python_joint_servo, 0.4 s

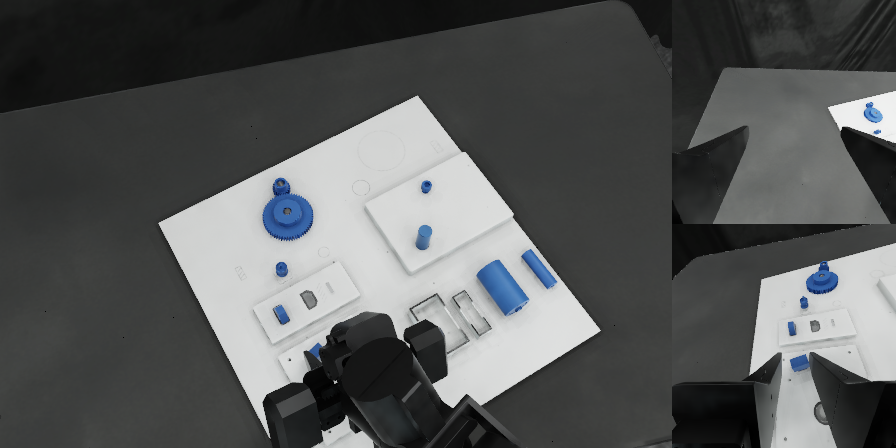R joints 31 85 34 13 4 22, 338 -63 80, 71 34 -61, 24 -94 -25, 25. L joints 0 70 74 -44 1 0, 354 252 291, 78 -1 -63, -1 -100 0, 86. Camera 156 -34 759, 43 -11 -90, -26 -97 -1
right.servo_j([0.537, 1.476, 0.594, 0.223, 0.072, 0.380])
right.gripper.move(0.025)
left.servo_j([0.003, 1.217, 1.300, -0.766, 0.010, 0.008])
left.gripper.move(0.086)

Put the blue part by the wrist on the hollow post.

right.servo_j([0.559, 1.534, 0.785, -0.094, 0.122, 0.638])
